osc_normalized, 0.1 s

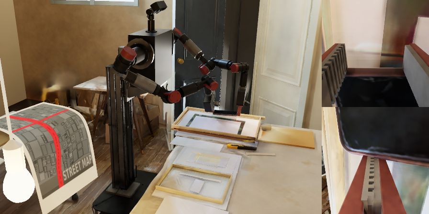R 387 180 65, 6 53 -85, 4 -85 -53, 0. L 557 191 68, -5 -1 -100, 6 -100 0, 39. Base. Head 0 58. Camera 799 -1901 853, -32 88 -34, 94 34 0

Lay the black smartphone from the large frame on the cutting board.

[0.005, 0.005, 0.041, 0.007, -0.013, 0.002, 1.00, 0.000, 0.001, 0.032, 0.001, 0.008, -0.008, -0.14, 0.000, 0.000, 0.000, 0.000, 0.000]
